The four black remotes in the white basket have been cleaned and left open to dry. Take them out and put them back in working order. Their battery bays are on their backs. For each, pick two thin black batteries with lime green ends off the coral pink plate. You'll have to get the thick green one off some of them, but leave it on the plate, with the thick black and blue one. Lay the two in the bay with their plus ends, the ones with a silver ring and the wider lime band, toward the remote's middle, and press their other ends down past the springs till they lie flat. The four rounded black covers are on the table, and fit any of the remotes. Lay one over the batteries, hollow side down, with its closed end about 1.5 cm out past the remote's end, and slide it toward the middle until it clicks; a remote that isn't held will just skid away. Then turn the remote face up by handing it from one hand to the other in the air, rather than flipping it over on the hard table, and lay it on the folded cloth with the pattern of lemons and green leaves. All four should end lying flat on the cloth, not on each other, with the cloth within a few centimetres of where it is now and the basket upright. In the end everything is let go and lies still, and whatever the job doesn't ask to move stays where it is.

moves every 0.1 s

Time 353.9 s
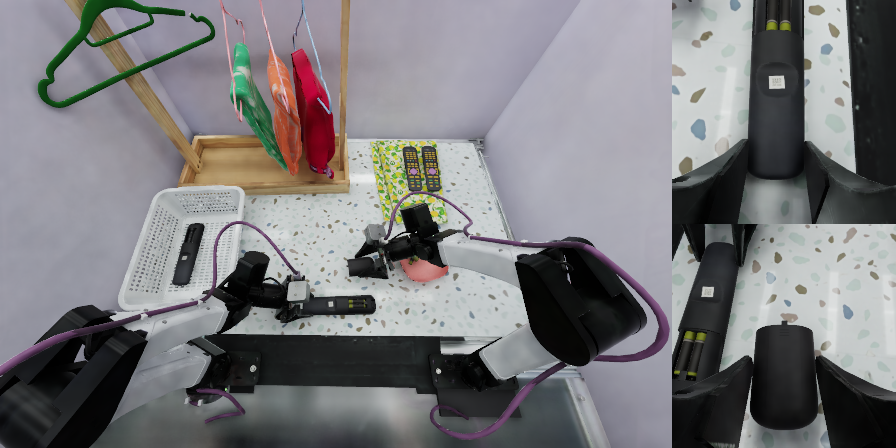C562 R510663306408536487488504599050 L482673282589546499504490401046

R498474475510503509490
R502478464509503509490
R498475474509502509490
R496477480511502509490
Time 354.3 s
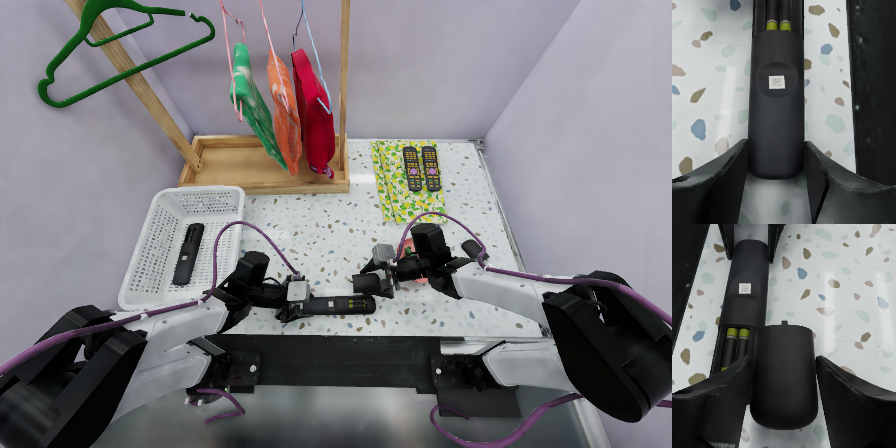C562 R512663294407535492493502600050 L482673282589546499504490401046

R495482483510502509490
R498488478509502508490
R496487482509501508490
R494483489510501508490
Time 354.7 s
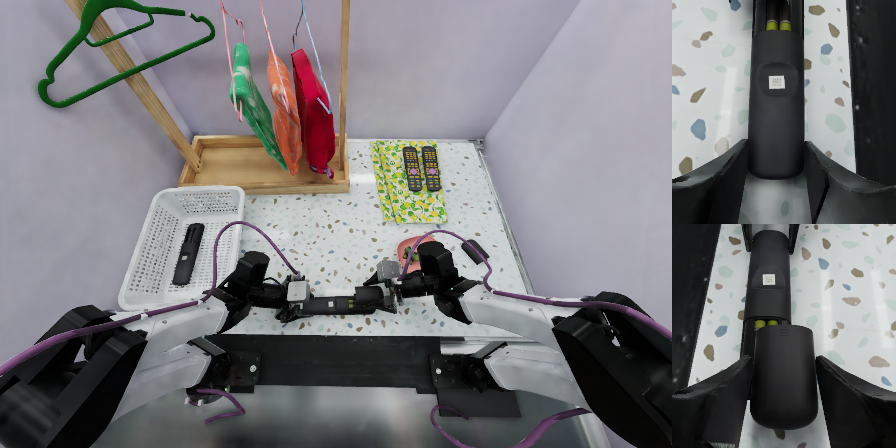C562 R514666286406535496497502600050 L482673282589546499504490401046

R492484496510500509490
R492486498510499508490
R492488500509499508490
R491490500508498507490
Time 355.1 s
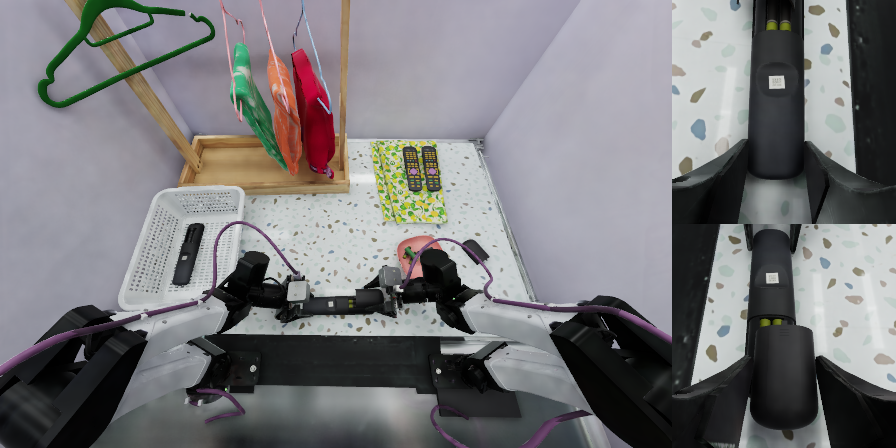C562 R515667285406534500499499600050 L482673282589546499504490401046

R491491498507498507490
R491491498508498507490
R492490498508498507490
R492487500508498507490
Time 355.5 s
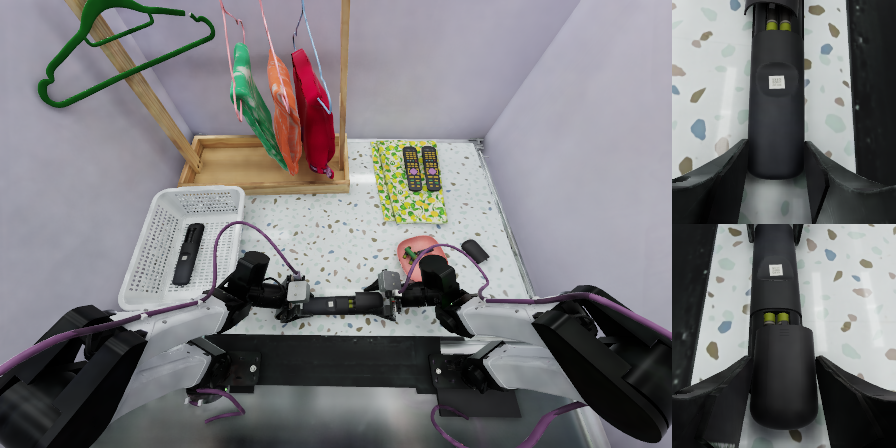C562 R515670284406534501500499600050 L482673282589546499504490401046

R491484502508497507490
R491482503508497507490
R492483502507497507490
R492483502507497507490
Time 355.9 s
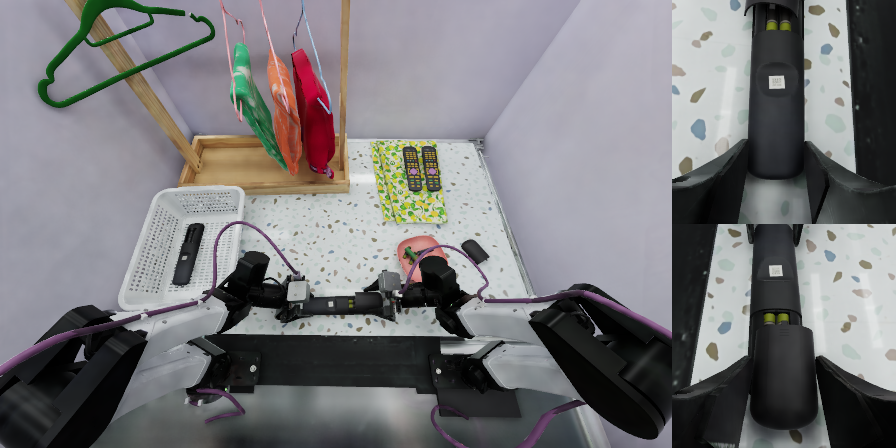C562 R514669284406533501501498600050 L482673282589546499504490401046

R492483502507497506490
R493485502506497506490
R494488500505497505490
R496490500504498504490
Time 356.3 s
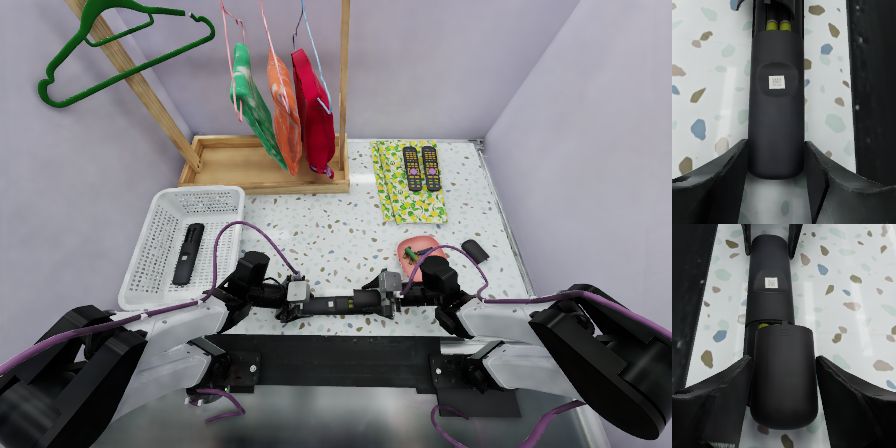C562 R513667285405530502500493600050 L482673282589546499504490401046

R497493498502498502490
R499496497
R500499497
R501503497
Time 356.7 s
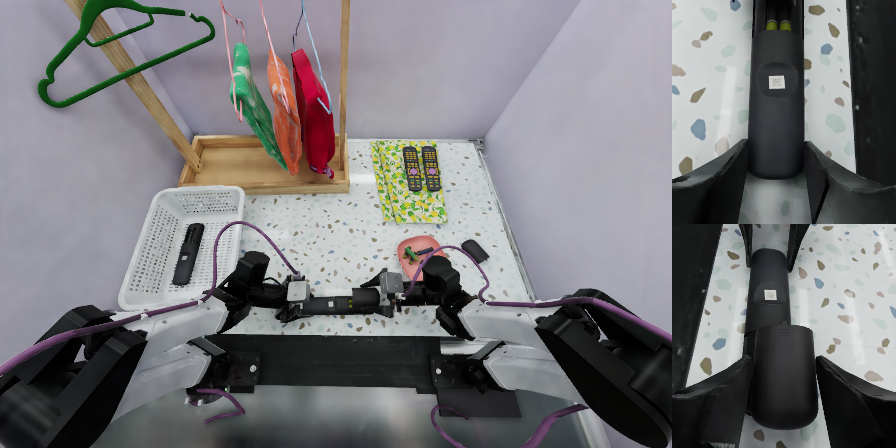C562 R512664285404527502499490599050 L482673282589546499504490401046

R502505498497500499490
R501505498
R501504499
R501504499
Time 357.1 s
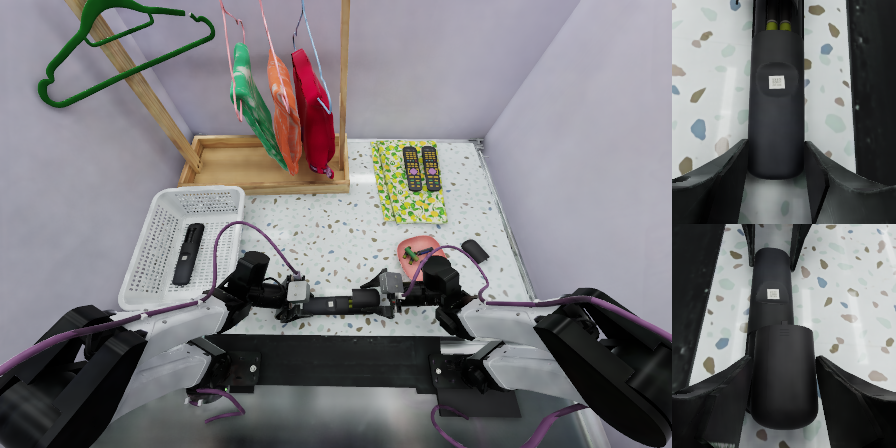C562 R512665284404527501498491600050 L482673282589546499504490401046

R501503500
R501503500
R501502500
hold
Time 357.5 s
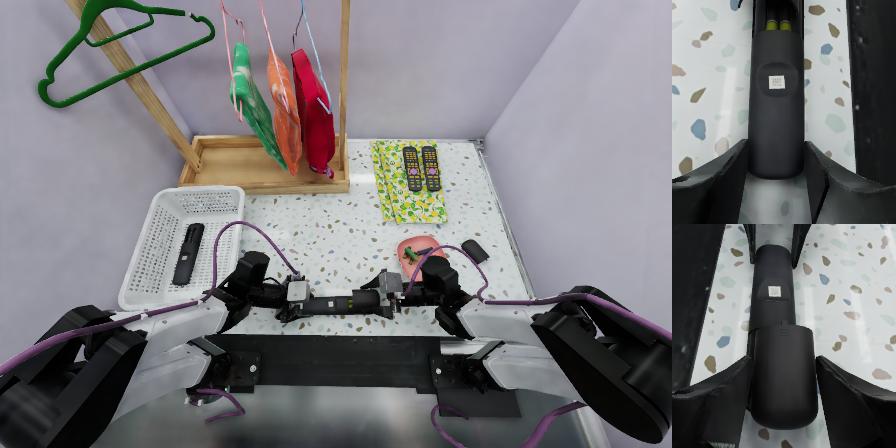C562 R512665284404528501498493600050 L482673282589546499504490401046

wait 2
R501503500499499499490
R501505499497498498490
R501505499497498498490
R500505499497498498490
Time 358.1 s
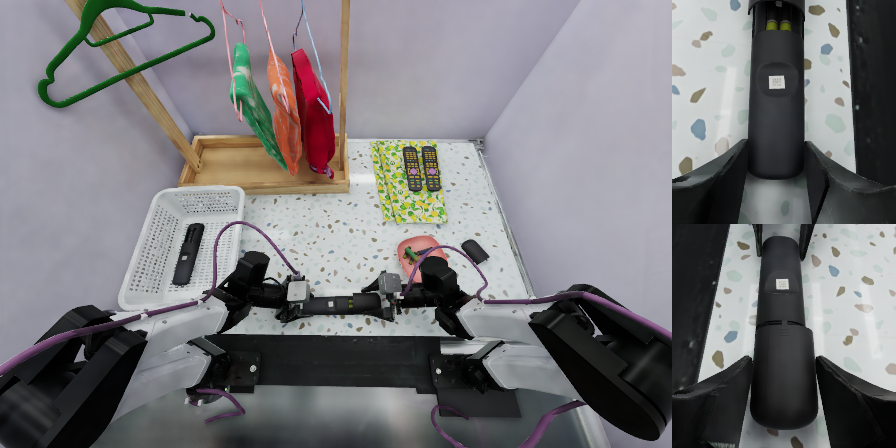C562 R513668282405530498497498600050 L482673282589546499504490401046

R499503501
R498502503500499500490
R498501504501499500490
R497499505
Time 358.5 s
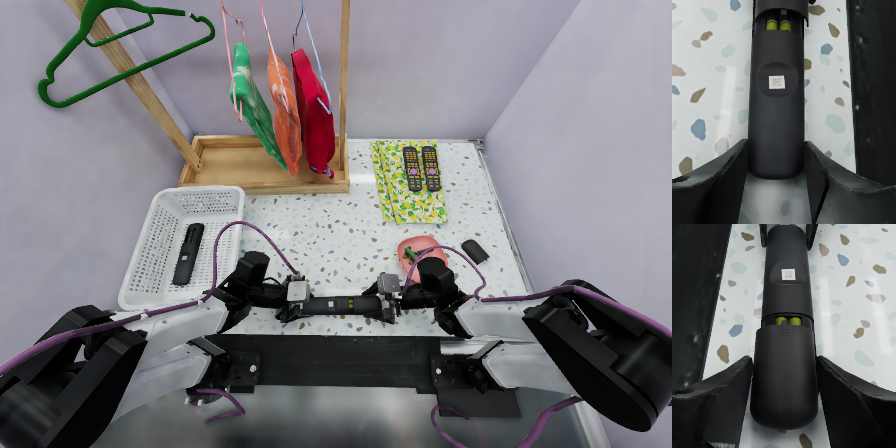C562 R513670281405532497497501600050 L482673282589546499504490401046

R497496506
R497496506503499501490
R496495506503499501490
R496495506503499501490
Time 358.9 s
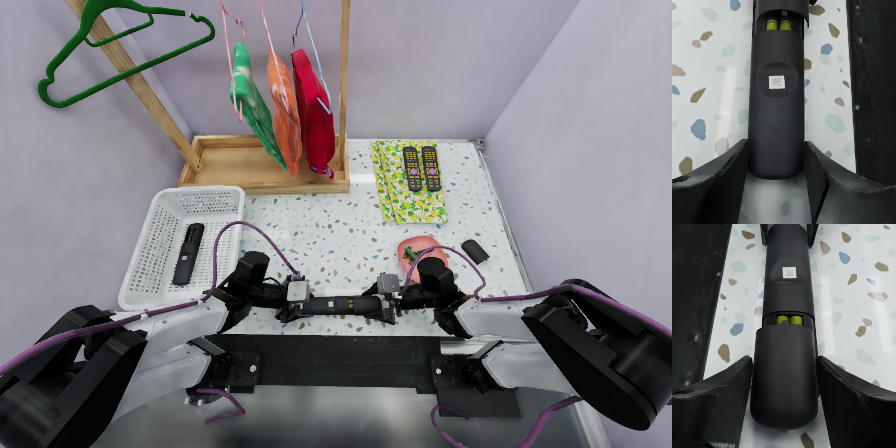C562 R514670281405532497497502600050 L482673282589546499504490401046

R496495506503499502490
R497495506503499502490
R498497504
R499498503
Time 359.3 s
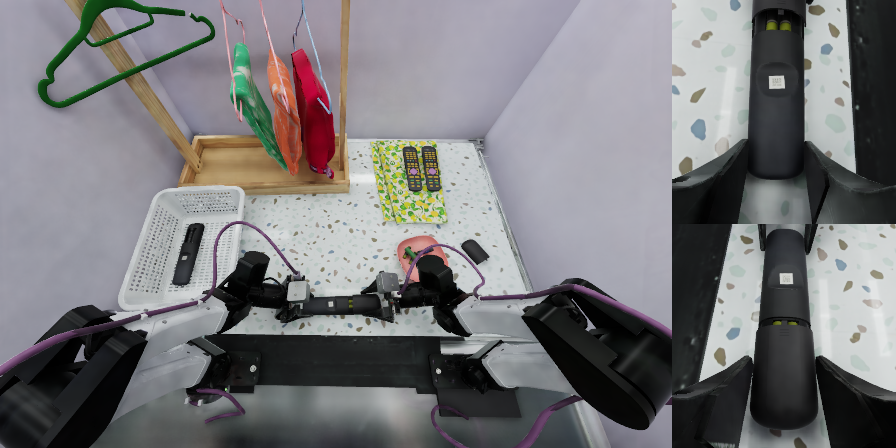C562 R513669282405531496496500600050 L482673282589546499504490401046

R500499502
hold
hold
hold
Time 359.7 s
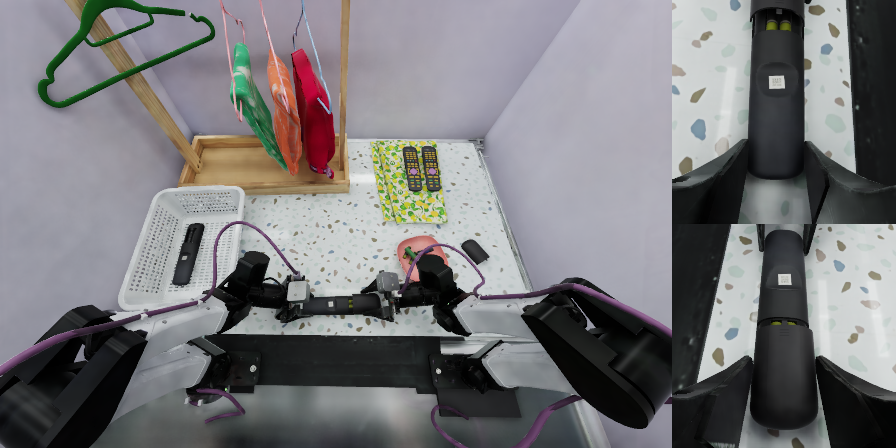C562 R513669283405531496496499600050 L482673282589546499504490401046

hold
hold
hold
hold
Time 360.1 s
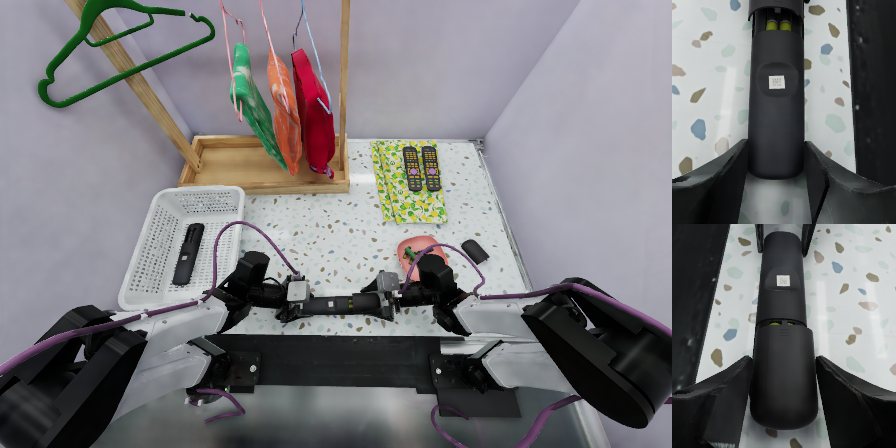C562 R513669283405531497496499600050 L482673282589546499504490401046

hold
R501501501500500499490
R501501502501501499490
R501501502
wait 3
R501504500499501498490
R502507499498501498490
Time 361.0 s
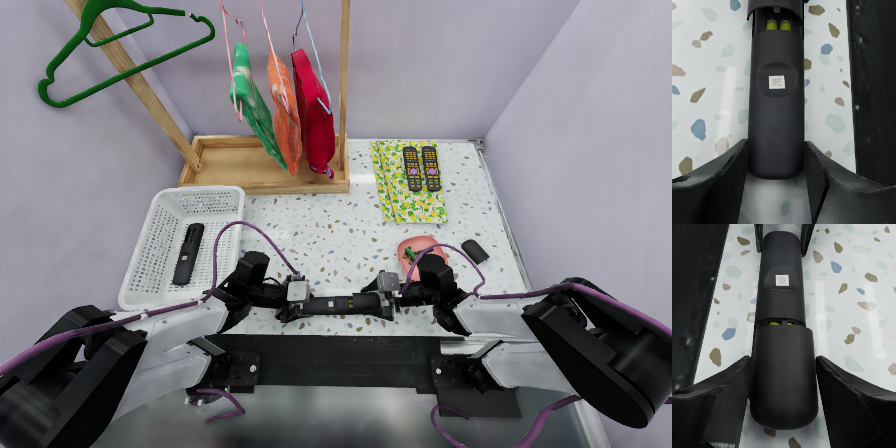C562 R513669283405531497496498600050 L482673282589546499504490401046

R502507499498501497490
R502509498497501497490
R503509498497501497490
R503511498497501497490
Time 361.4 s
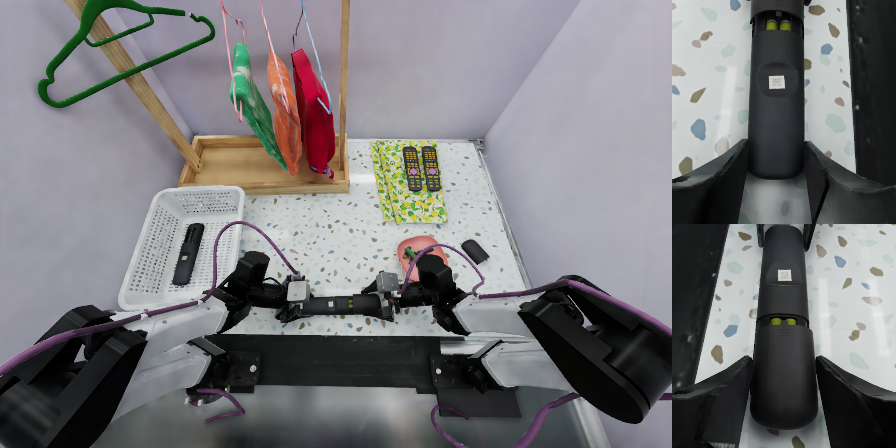C562 R513670282405532496496500600050 L482673282589546499504490401046

R503511498496501497490
R502508498497501497490
R502507499498501497490
R502507499498501497490
R502507499498501497490
R502506499498501497490
R502506499498501497490
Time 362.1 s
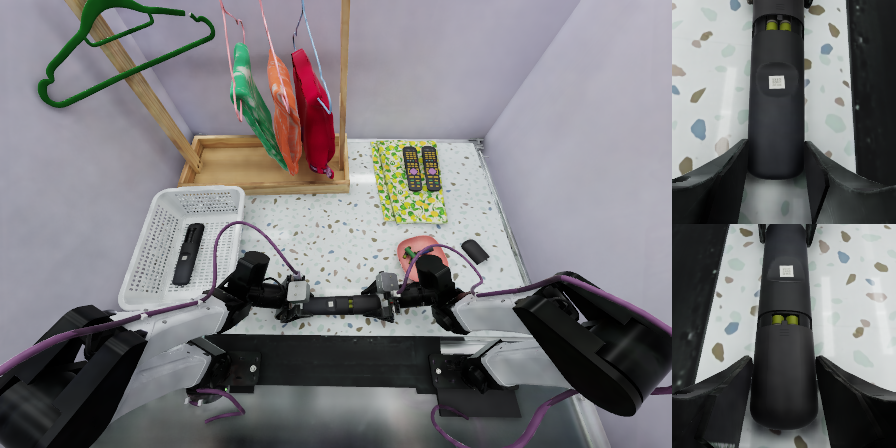C562 R513671282405532495496501600050 L482673282589546499504490401046

R502506499498501497490
R502506499499501498490
R502506499
R502506499
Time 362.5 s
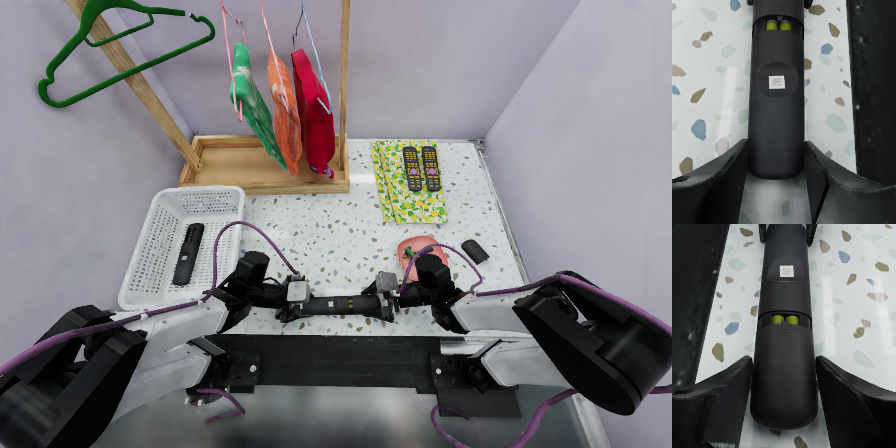C562 R513671282405532495495502600050 L482673282589546499504490401046

R502505499
R503505499
R503505499
R502505498
R502505498
R502505498
R503505499499502498490
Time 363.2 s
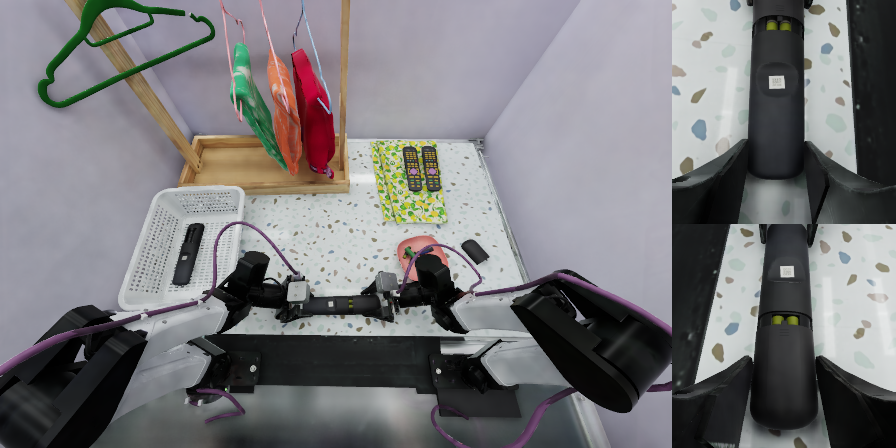C562 R513671282405532495495502600050 L482673282589546499503491400046

R501505499499502498490
R499505499499502498490
R497506499499502498490
R495506499499502497490
R496506499499502497490
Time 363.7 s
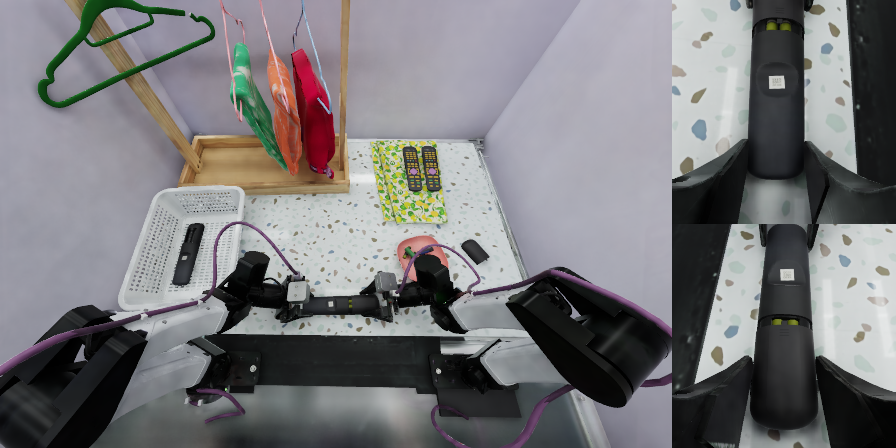C562 R512671282405531494495501600050 L482673282589546499503491400046

R498506499499503497490
R500507499498503497514
R500507500498503497514
R501507500498503496513
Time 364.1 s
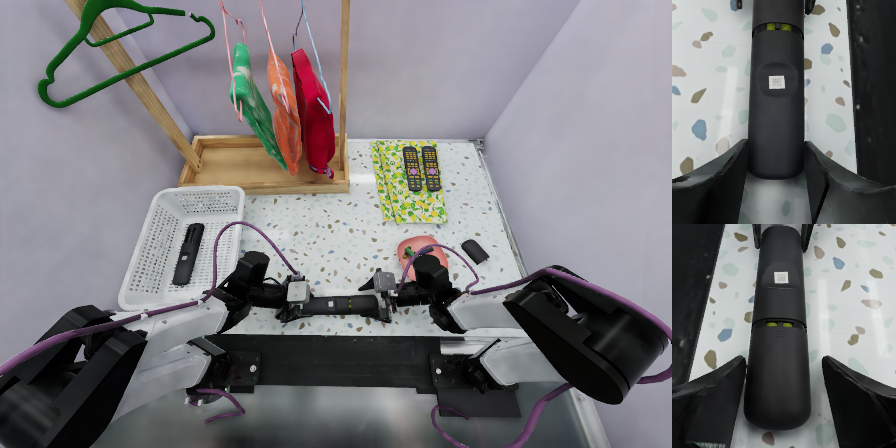C562 R511671283405531496496499600062 L482673282589546499503491400046

R501506496497501497500
R501506495497501497500
R501506495497501497500
R501506495497501497500
R512506495497501498500
R523506496497501498500
R533506496497501499500
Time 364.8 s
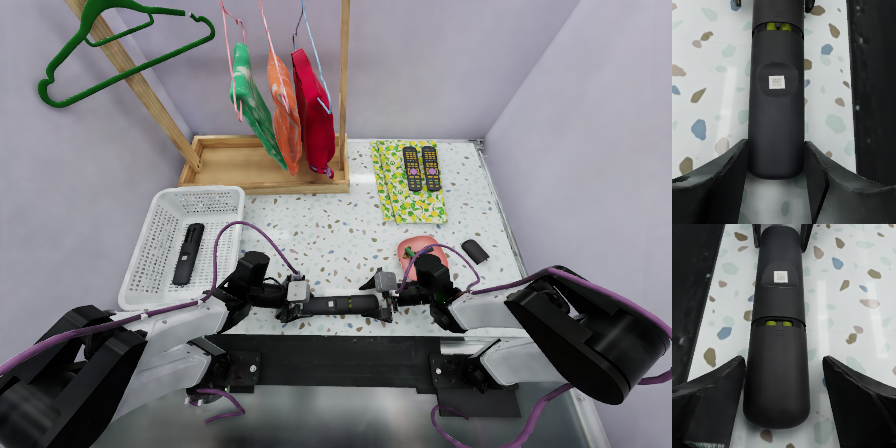C562 R513671284405531496496499600062 L482673282589546499504490401046

R539506495497501500500
R531507492
R527506490
R523505489499498500500
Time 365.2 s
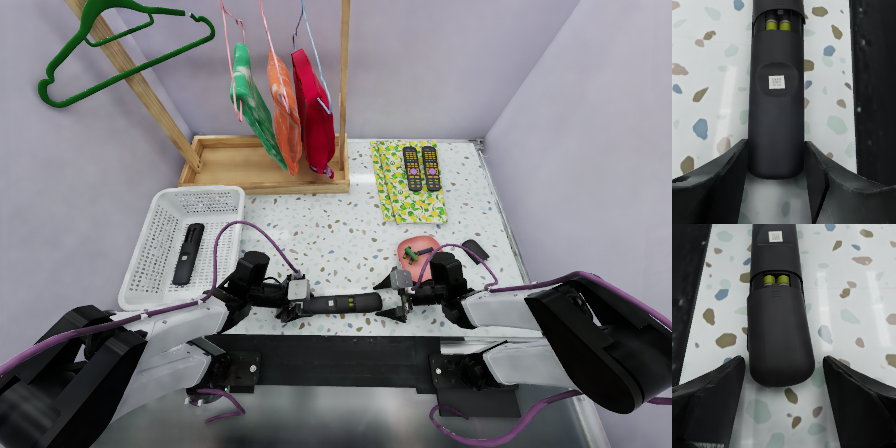C562 R523673285406533499499501600063 L482673282589546500505489401046

R520498492501497503500
R516497491499497504500
R509496491499497504500
R504496491499497503500
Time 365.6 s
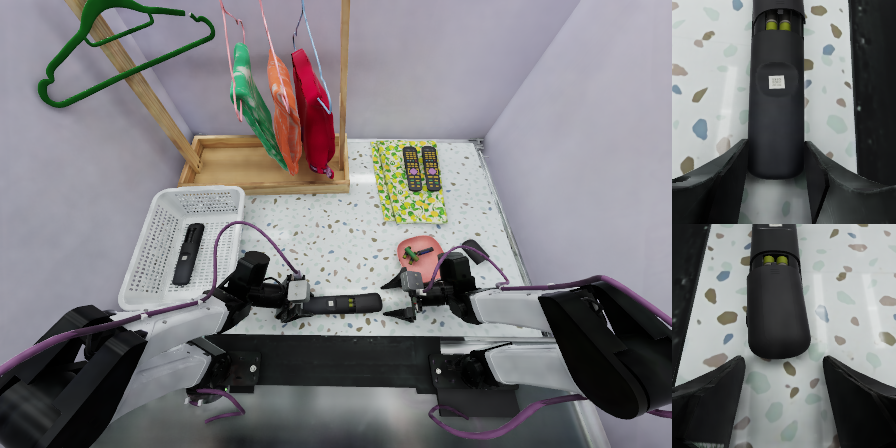C562 R527673285405531499499499600063 L482673282589546499504490401046

R501496491499498502473
R500497492498498502473
R500497494498499501481
R500496495
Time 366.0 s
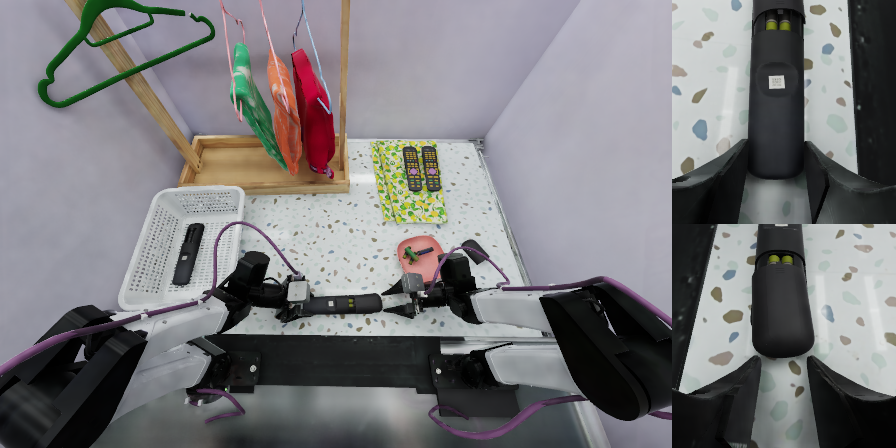C562 R528674283405531498498500600037 L482673282589546499504491401046

R500496496
R500497497
R499497498
R496498499
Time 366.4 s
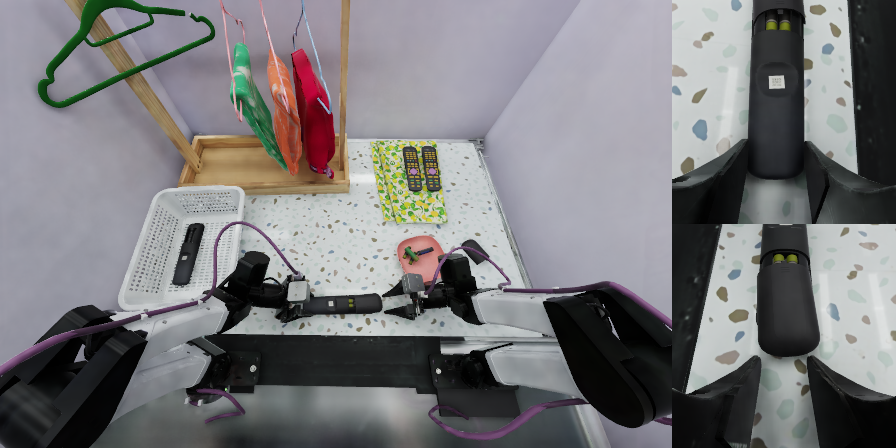C562 R528673283405532497497501600037 L482673282589546499504491400046

R493499499
R490499499
R488499501
R487499502
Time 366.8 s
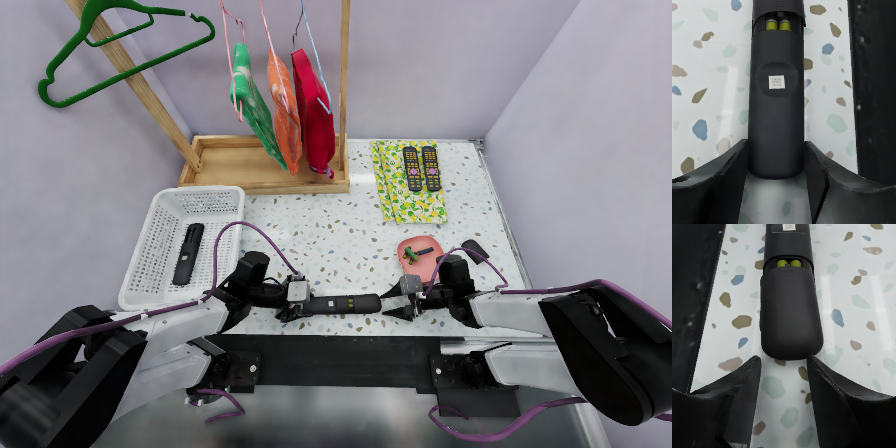C562 R526673282405531496497502600037 L482673282589546499504491400046

R489499504
R492499504
R495499504
R496499503
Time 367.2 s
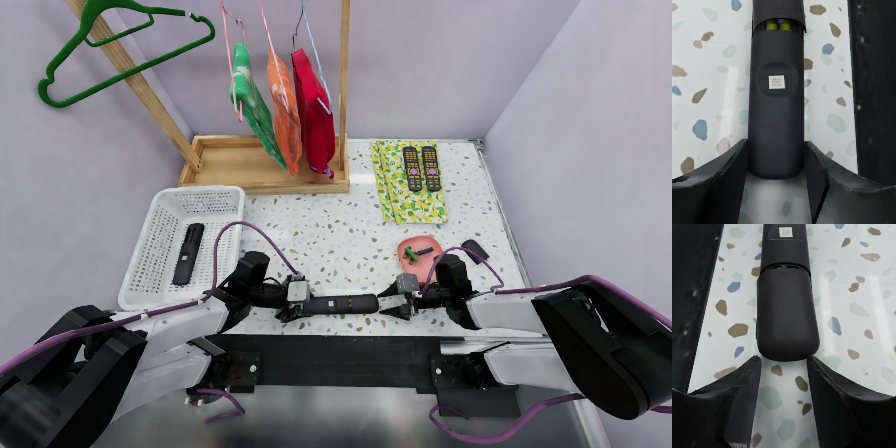C562 R524673282405530497498502600037 L482673282589546499504491400046

R497500501
R497500501
R498500500
hold
